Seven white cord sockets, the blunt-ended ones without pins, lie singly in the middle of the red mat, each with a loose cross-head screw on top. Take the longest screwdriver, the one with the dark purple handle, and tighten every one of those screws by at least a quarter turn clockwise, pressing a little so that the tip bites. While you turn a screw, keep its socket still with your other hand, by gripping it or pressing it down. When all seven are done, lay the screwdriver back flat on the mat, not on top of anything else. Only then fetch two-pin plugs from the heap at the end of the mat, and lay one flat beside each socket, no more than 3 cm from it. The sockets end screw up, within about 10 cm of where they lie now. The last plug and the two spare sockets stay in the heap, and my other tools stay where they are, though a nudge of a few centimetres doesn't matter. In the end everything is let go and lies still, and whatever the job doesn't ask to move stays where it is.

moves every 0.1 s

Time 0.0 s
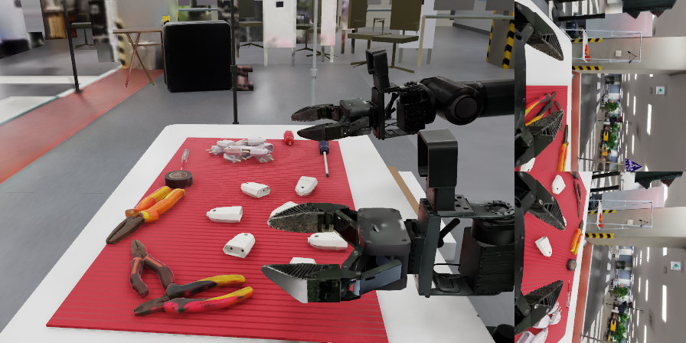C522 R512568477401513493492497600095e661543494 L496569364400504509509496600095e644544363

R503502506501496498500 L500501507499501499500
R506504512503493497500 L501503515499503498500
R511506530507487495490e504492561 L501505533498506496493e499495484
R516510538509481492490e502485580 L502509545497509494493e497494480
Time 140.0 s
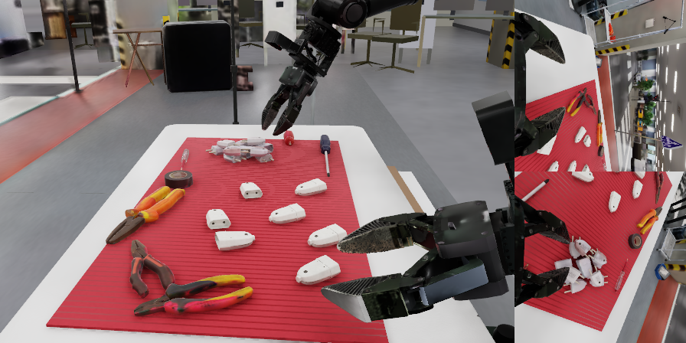C522 R505587528450582474458502591049e610497561 L514571354412537530532500595086e620484309

R459493477501527498500
R461495482501527498500e467531468
R463495483501526498500e467531463
R474498486500519498500
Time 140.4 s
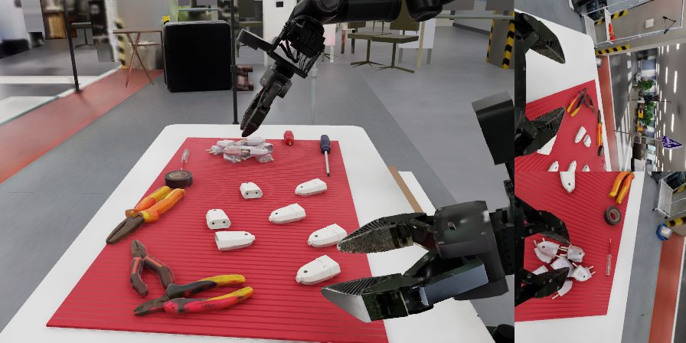C522 R490585521447585497494500600049e597507550 L514571354412537530532500595086e620484309

R483499491500511499500
R492499499500505500500
R498499498
hold
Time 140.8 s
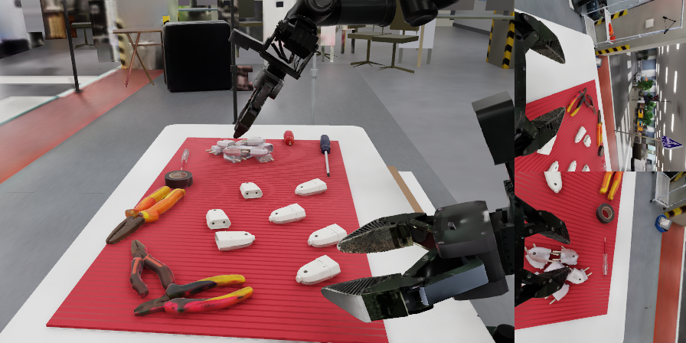C522 R487585519447585501501500600049e594509545 L514571354412537530532500595086e620484309

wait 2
R499504501
R499508502
R500516501
R501520499500499499500
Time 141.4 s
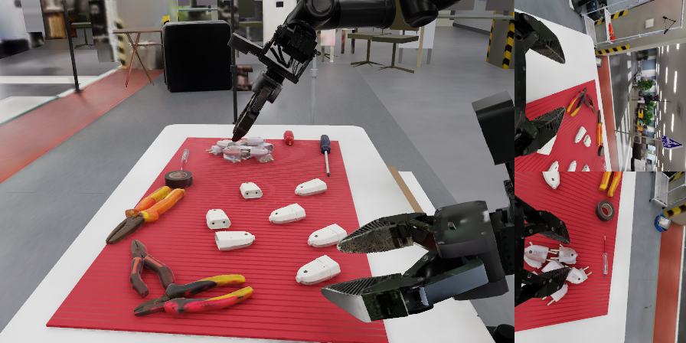C522 R486587520446584501501500600049e594510545 L514571354412537530532500595086e620484309

R502521498
R502518499
R502514499
R502511500
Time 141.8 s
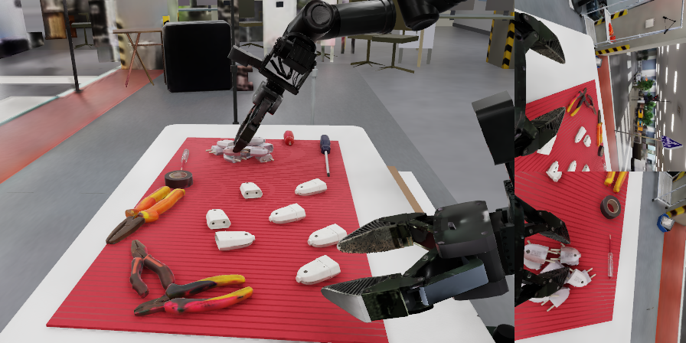C522 R486594520447585500500500600049e593512543 L514571354412537530532500595086e620484309

R501506499500500500472
R501503499500500500472
R500502499500499500479
R500501499500499500488
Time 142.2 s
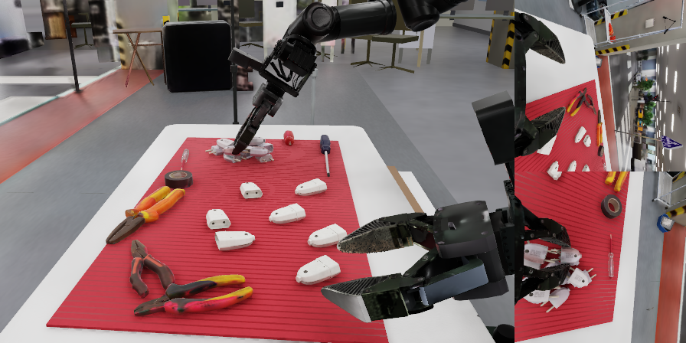C522 R486595520447585500500500600034e594512543 L514571354412537530532500595086e620484309

R501501499500500500488
R501501499500500500488
R501495499
R501489499
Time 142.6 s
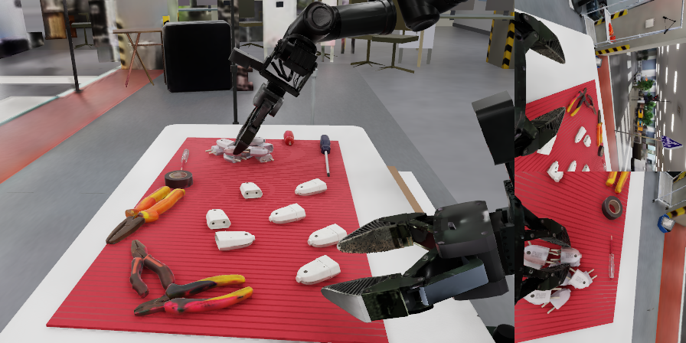C522 R487595519447585500500500600034e594512543 L514571354412537530532500595086e620484309

R499475501
R497465503
R495469502
R496478502
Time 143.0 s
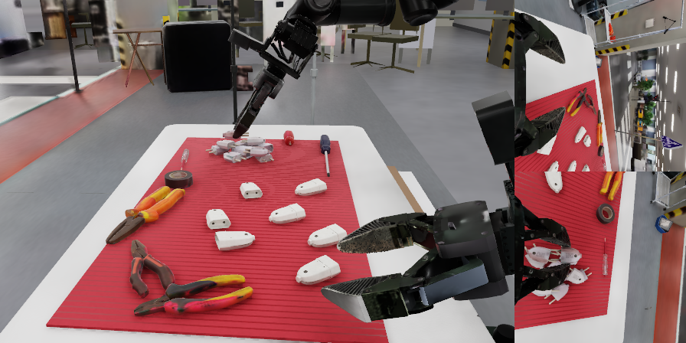C522 R487585519447585500500500600034e594509545 L514571354412537530532500595086e620484309

R499489501
R498494502
R499498502
R499498502
R499498502
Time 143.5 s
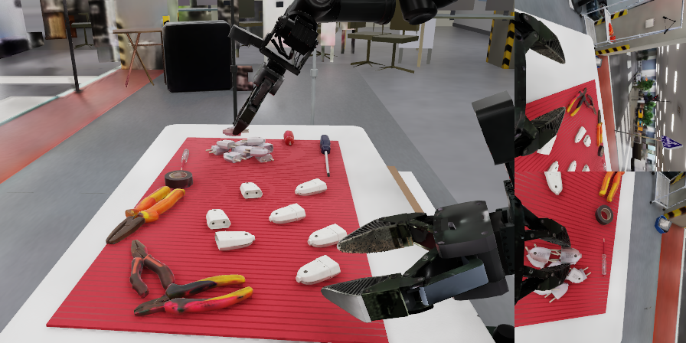C522 R487583519447585500500500600034e594508546 L514571354412537530532500595086e620484309

R499498501
hold
hold
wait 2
R499500492500497500490
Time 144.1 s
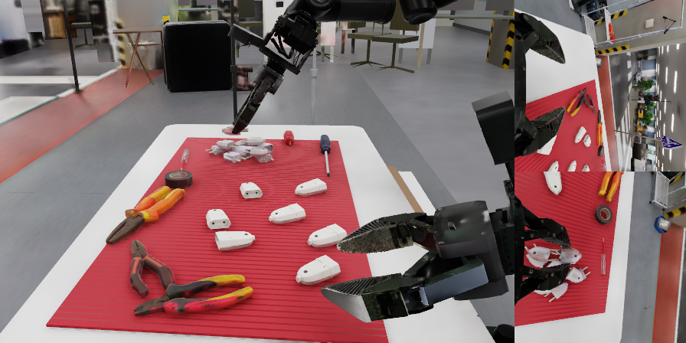C522 R487582519447585500499500600034e593508546 L514571354412537530532500595086e620484309

R498501484500495500490
R495503463499488500490
R494506447499483500490
R492506441500481501490
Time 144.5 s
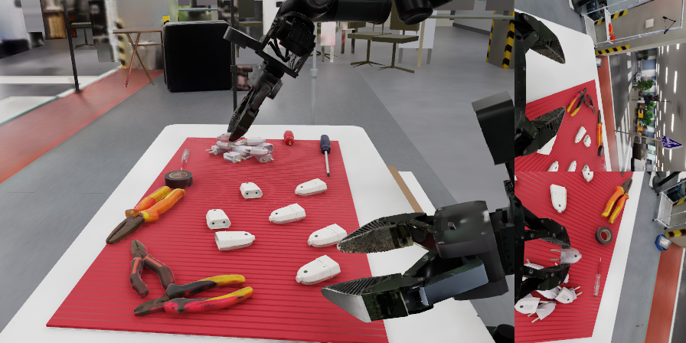C522 R484583504447584489481500598034e589508541 L514571354412537530532500595086e620484309

R493506439500480501490
R493506438500480500490
R493506438500480500490
R492506439500480501490
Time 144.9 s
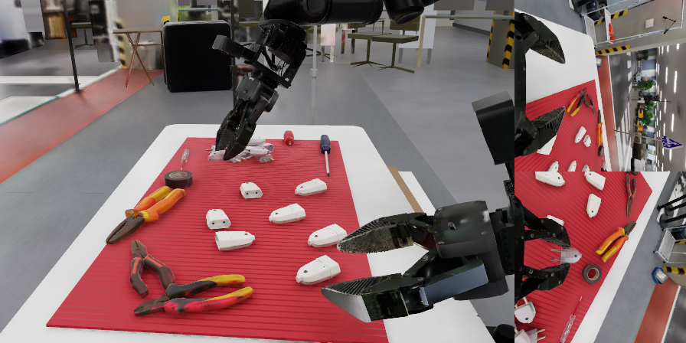C522 R482585481451584475456501590034e581507533 L514571354412537530532500595086e620484309

R492506439500480501490e479498465
R494510445501482500490e481499463
R494512449500484500490
R496520469500490500490
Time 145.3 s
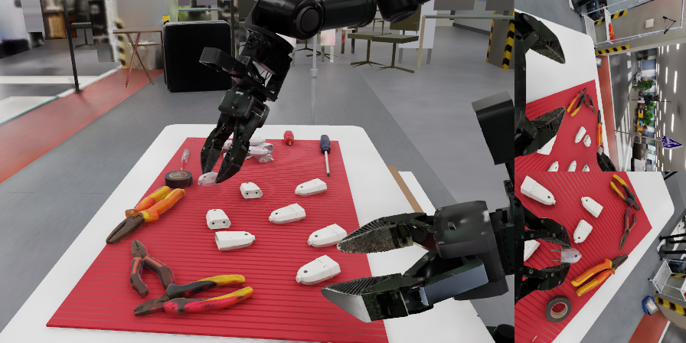C522 R479588457459583462433501575034e573506518 L514571354412537530532500595086e620484309

R499526485501495500490
R502528497
R503525498
R502517500
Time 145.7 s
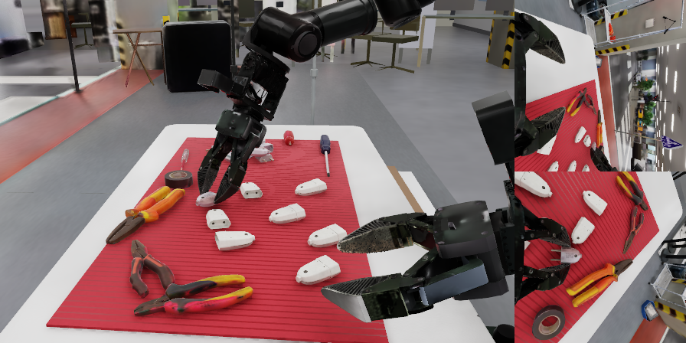C522 R478598454460583461430500572034e572508511 L514571354412537530532500595086e620484309

R502510500
R501504498500500500514
R501502498500500500511
R502502498500500500508
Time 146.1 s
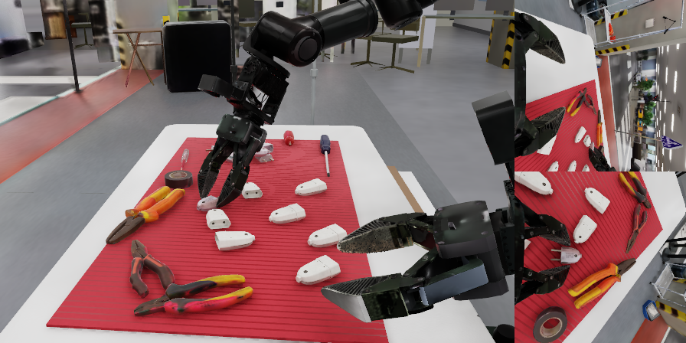C522 R478599454460583462431500572043e572509511 L514571354412537530532500595086e620484309

R501501497
R501501498
R501501498
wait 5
R500496500
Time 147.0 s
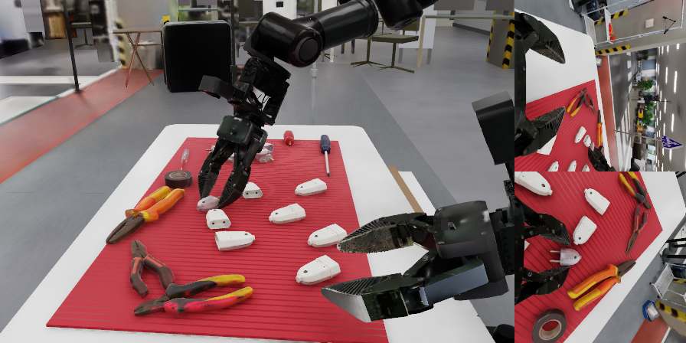C522 R478600454460583461430500572044e572509511 L514571354412537530532500595086e620484309

R500491500
R499480502
R498472503
R499473514500503501500
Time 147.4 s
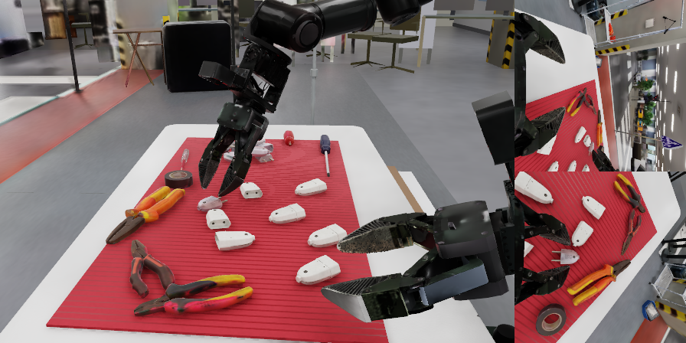C522 R479592454460583462431500572044e572507515 L514571354412537530532500595086e620484309

R503477524500507500500
R508487544500512499500
R511492553500515500500
R513498562500518500500
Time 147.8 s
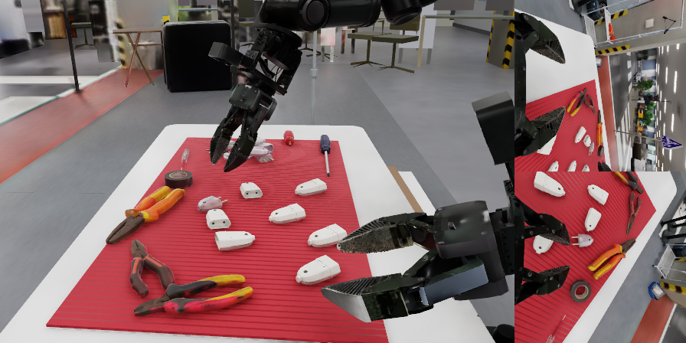C522 R482587473453584471446500584044e579508528 L514571354412537530532500595086e620484309

R514498559499518499500
R514498561500518499505
R513497562500518500505e530511524
R514498562500517499505e530510522
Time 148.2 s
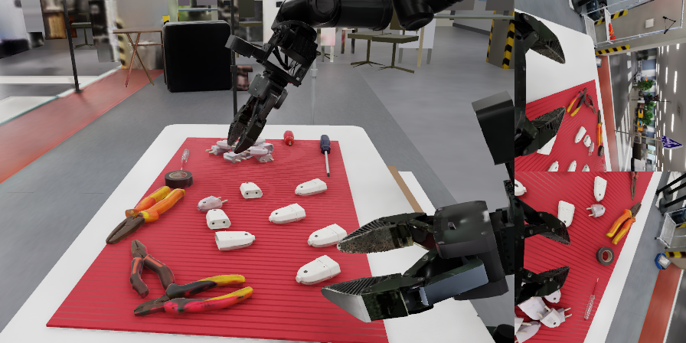C522 R487586498448584484470500596047e590511540 L514571354412537530532500595086e620484309

R515498561500518499500
R514497562500518500500
R514498562500518500500
R513498561501518499500
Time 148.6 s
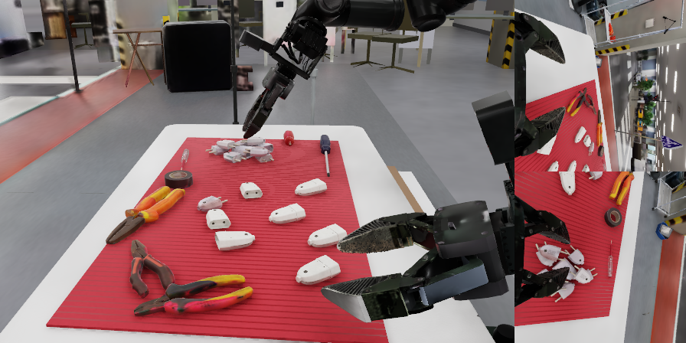C522 R493585523447585498497500600049e600512548 L514571354412537530532500595086e620484309

R513498557500516499500
R509499542500512500500
R507500530501508500500
R503500511500503500500
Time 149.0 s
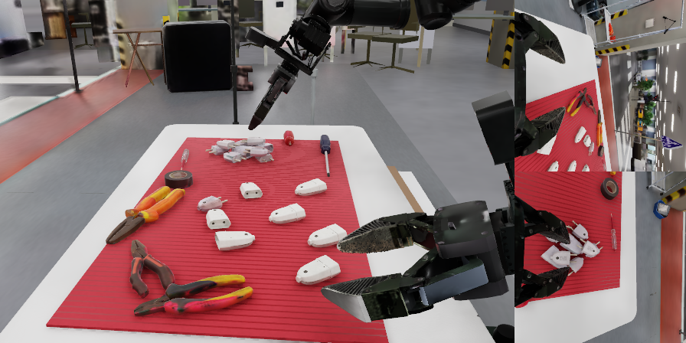C522 R496585537447585506511500599049e605512551 L514571354412537530532500595086e620484309

R501499506
R500499502
R500499502
R500499502
R500499502
R500499502
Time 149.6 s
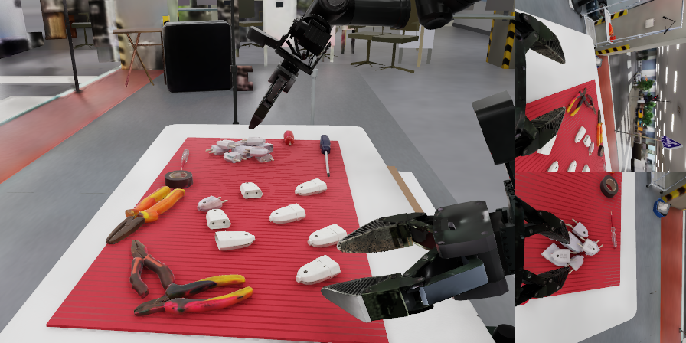C522 R496585538447585506512500599049e606512552 L514571354412537530532500595086e620484309

hold
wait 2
R500504500
R500508500
R501516500
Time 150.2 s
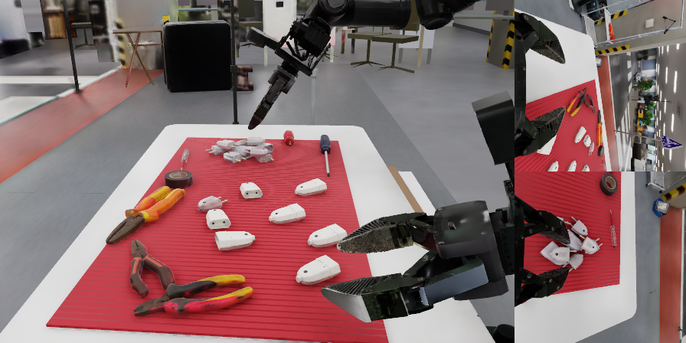C522 R496586539447584507512500599049e606512552 L514571354412537530532500595086e620484309

R501520498
R502521497
R501519497
R501515498
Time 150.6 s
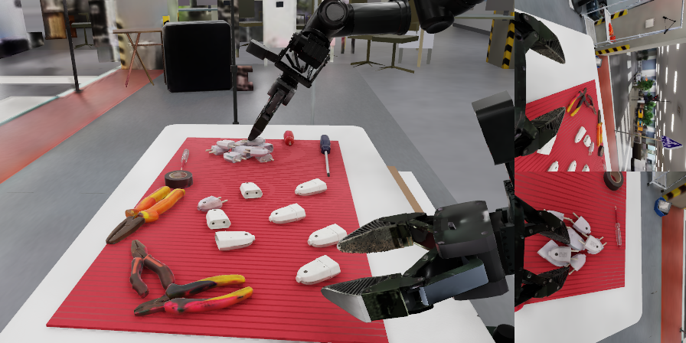C522 R496593539447584507512500599049e606514550 L514571354412537530532500595086e620484309

R501511498
R501506498500500499472
R501503497500499499472
R500501498500499500479
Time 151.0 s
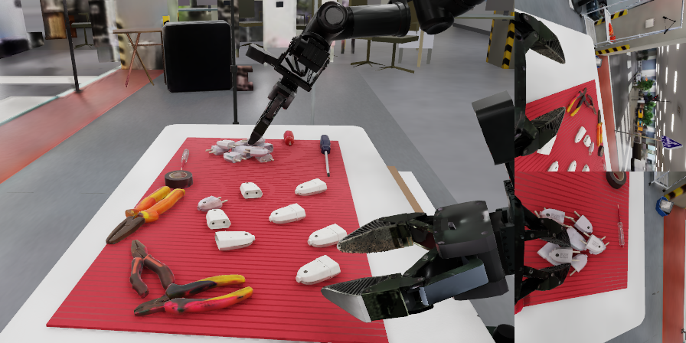C522 R496595539447585507512500599034e605514549 L514571354412537530532500595086e620484309

R500501499500500500488
R501501499500500500488
R501501499500500500488
R500495499
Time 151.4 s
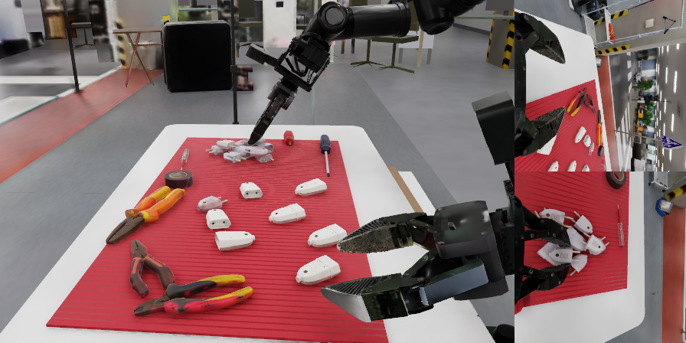C522 R496595539448585507512500599034e605514550 L514571354412537530532500595086e620484309

R500489499
R499476501
R498465501
R497469502
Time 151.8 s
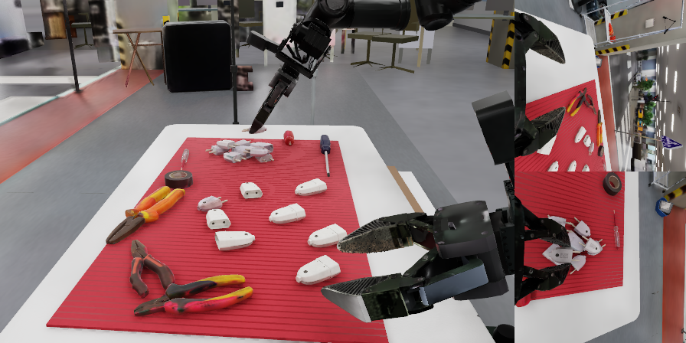C522 R497586538448585507512500599034e606512551 L514571354412537530532500595086e620484309

R497479501
R499491501
R498496501
R499498501
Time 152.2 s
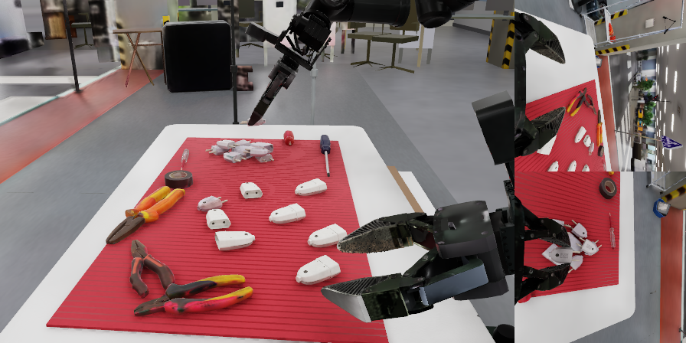C522 R496583538447585507512500599034e605511552 L514571354412537530532500595086e620484309

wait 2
R500499492500499501490
R500500482
R501502460499496503490
R501503442499494505490
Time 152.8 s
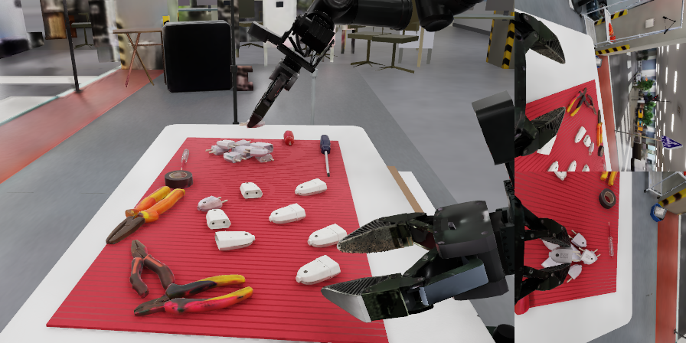C522 R496582529444583505509500600034e606514550 L514571354412537530532500595086e620484309

R504505434499494505490
R504505431499493504490
R503504431499493504490
R502503430499494505490
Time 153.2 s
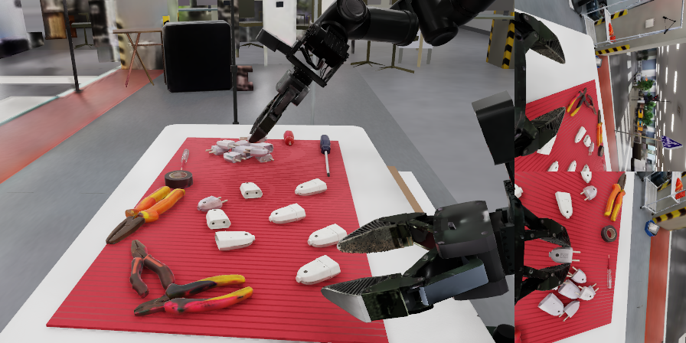C522 R497583502438579500501501600034e606522543 L514571354412537530532500595086e620484309

R504504430499494505490e499525471
R505504430499493505490e498524469
R504504431498493505490
R503504432499494505490
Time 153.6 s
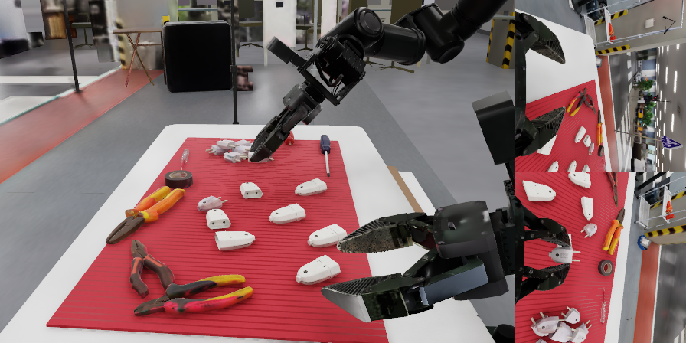C522 R497584474432573494492501600034e604530530 L514571354412537530532500595086e620484309

R504504431499494505490
R505504430499493505490
R504503432499493504490
R504503431499494504490
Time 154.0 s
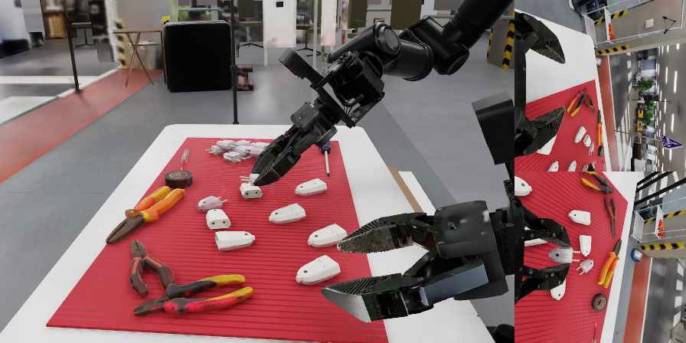C522 R498586447428568487483501599034e601535516 L514571354412537530532500595086e620484309

R502503432499494505490
R504504432500493505490
R504505436500494505490
R504506437499494504490
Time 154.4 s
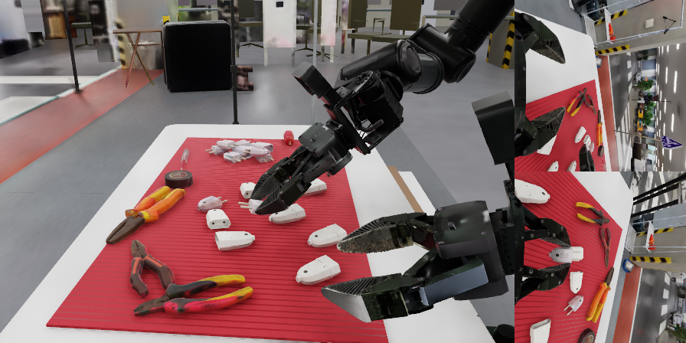C522 R499586423424563481476500597034e598537502 L514571354412537530532500595086e620484309

R504515454500495503490
R502522471500497502490
R502527488
R502525496e496497495
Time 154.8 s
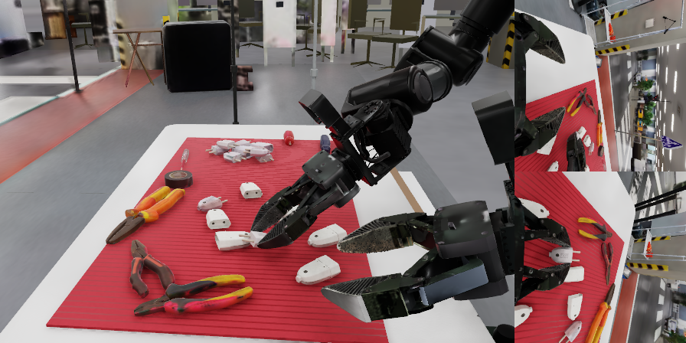C522 R499593409423560477471500596034e597537492 L514571354412537530532500595086e620484309

R502517500e494496500
R500509501
R499503500501500500514
R500502500501500500511
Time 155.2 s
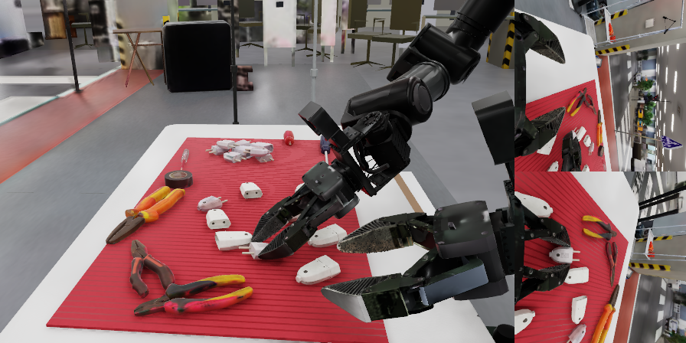C522 R500598409424560477472500596039e596536492 L514571354412537530532500595086e620484309

R501501500500500500508
hold
hold
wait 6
R500495500
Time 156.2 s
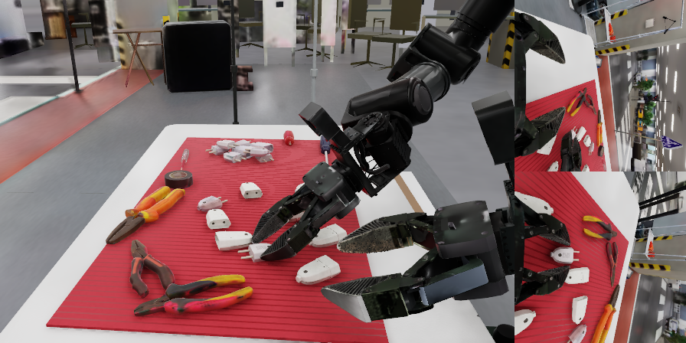C522 R500598409424560477471500596044e596536493 L514571354412537530532500595086e620484309

R500490500
R499480502
R498472504
R496474520500503499500e492494521
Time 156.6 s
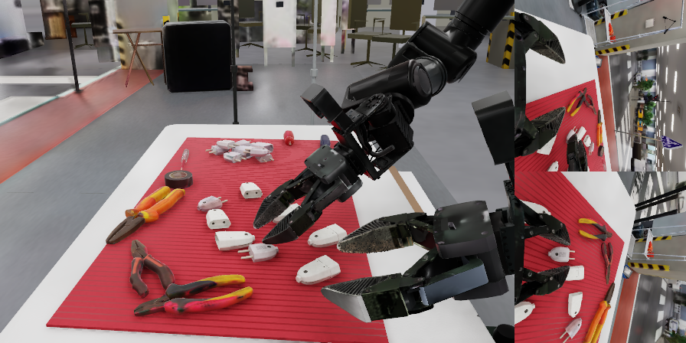C522 R501591411424561478472500596044e595535497 L514571354412537530532500595086e620484309

R497481536500505497500e494494530
R496490555501507496500
R497494563500508495500
R497498568500509494500
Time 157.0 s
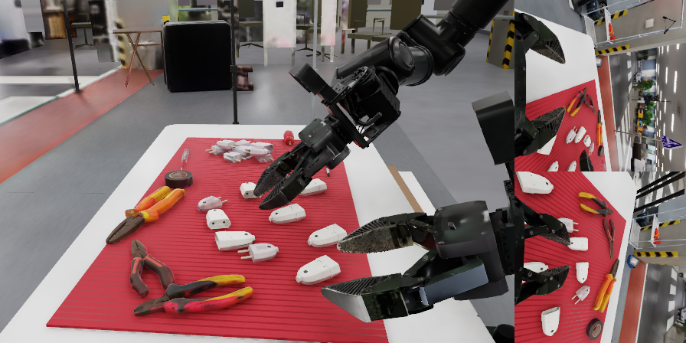C522 R500587434427567486482501598044e595533511 L514571354412537530532500595086e620484309

R498498567500509494500
R497497567500509494505
R497497568500509494505
R497496568500509495505
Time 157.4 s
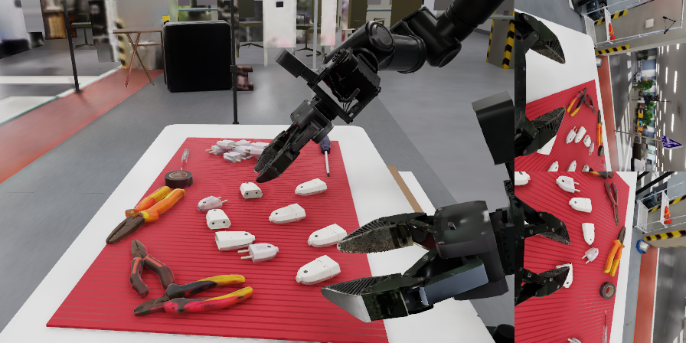C522 R499587461432573495495503600048e599530525 L514571354412537530532500595086e620484309

R498497568500509495500e513493526
R498498568501509494500e511493523
R498498568500510494500
R497497569500510494500
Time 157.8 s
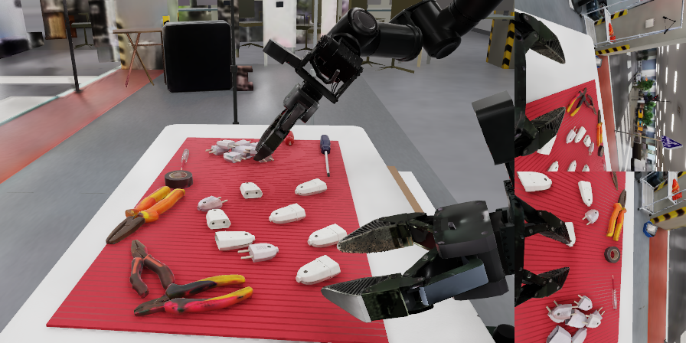C522 R499587488439579503508502600049e604526536 L514571354412537530532500595086e620484309

R498499570501510494500
R497498568501509495500
R497498565500508494500
R497497548500507496500
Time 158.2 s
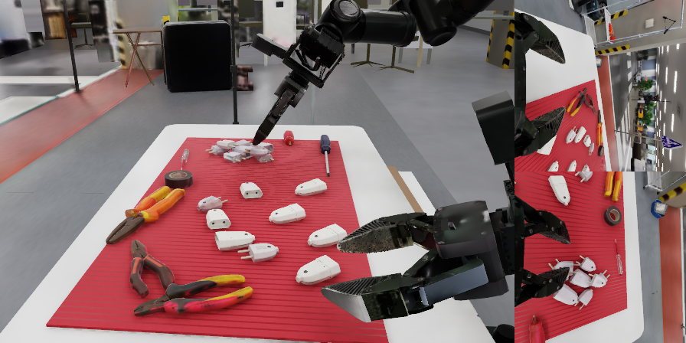C522 R499586514447584510519500598049e605520544 L514571354412537530532500595086e620484309

R497496533501505498500
R500499513
R499499506
hold
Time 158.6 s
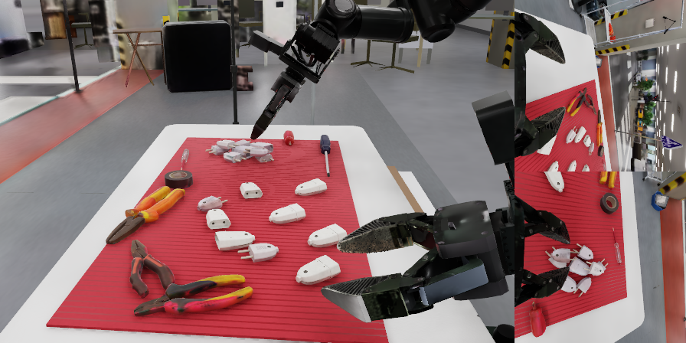C522 R499586520448585512522499598049e605519545 L514571354412537530532500595086e620484309

hold
R500506501
R500512501
R501520500500499500500
R501524498
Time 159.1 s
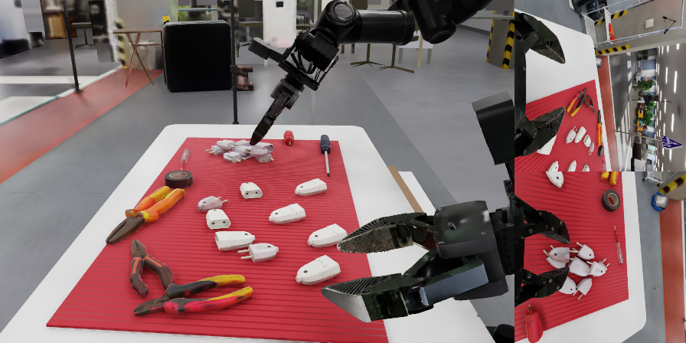C522 R498591521448584512521500598049e605520545 L514571354412537530532500595086e620484309

R502520499
R501514498
R500507499500500500472
R501503499500500499472
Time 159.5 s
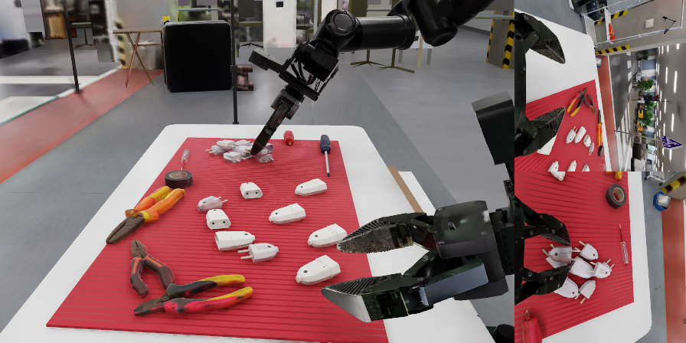C522 R498596521448585512521499598039e605521544 L514571354412537530532500595086e620484309

R500501499499500500479
R500501499499500500488
R501501500500500500488
R501501500500500500488
R501495500
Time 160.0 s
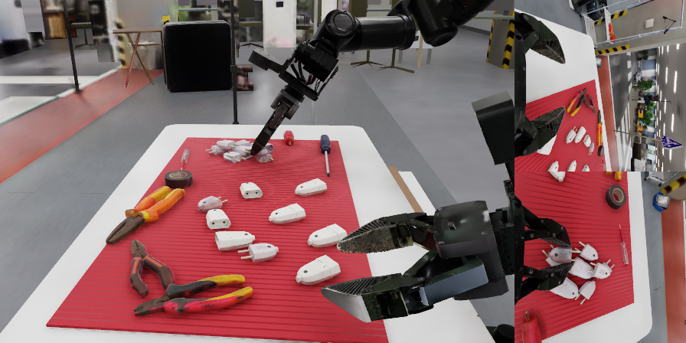C522 R499596520448585511521500598034e605521544 L514571354412537530532500595086e620484309

R501489500
R499476500
R497466500
R495469501
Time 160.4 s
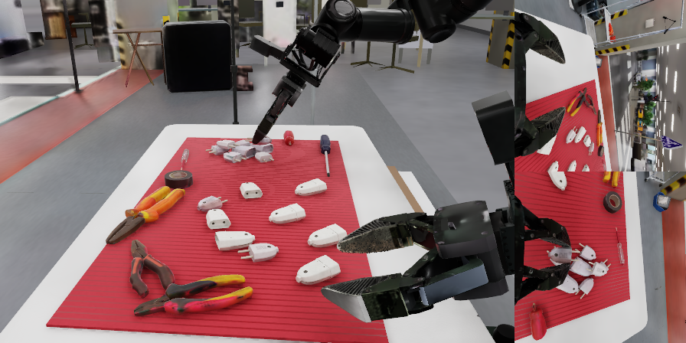C522 R499587520449585511521500598034e605519545 L514571354412537530532500595086e620484309

R496478501
R499490500
R498495500
R499498500
